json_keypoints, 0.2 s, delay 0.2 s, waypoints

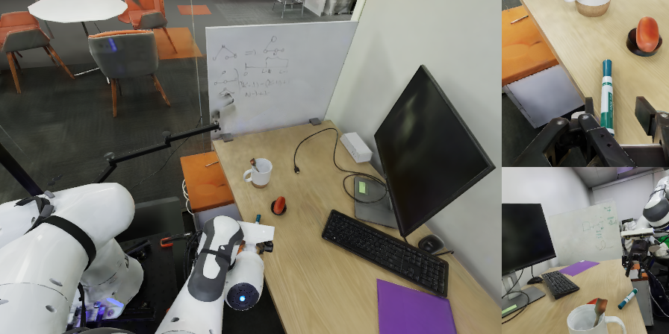R 430 56 84, 36 70 -62, 89 -45 1, 48. Camera 230 -324 892, 27 62 -74, 95 -31 8
{"arm": {"points": [386.6, -27.3, 158.0, 399.3, 71.8, 83.3, 460.1, 41.2, 84.0]}}

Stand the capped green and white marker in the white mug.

{"arm": {"points": [377.5, -34.1, 137.2, 397.6, 64.5, 63.6, 455.5, 29.5, 63.7]}}
